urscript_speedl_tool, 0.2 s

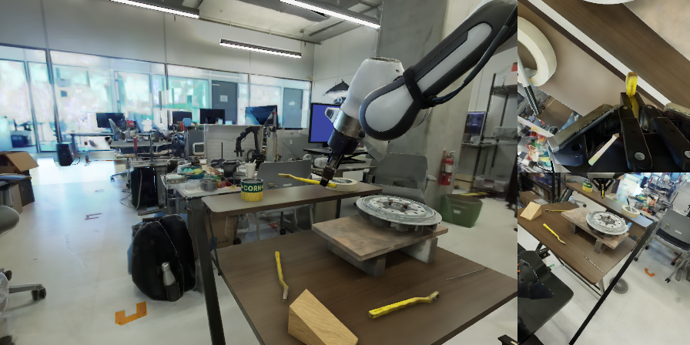R 199 171 723, -20 90 40, -45 28 -85, 9. Camera 358, 0 20 98, 100 -2 0

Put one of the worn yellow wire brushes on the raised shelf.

speedl(in_tool([-0.008, -0.035, 0.088, 0.01, -0.04, -0.27]), a=5)
rq_move(254)
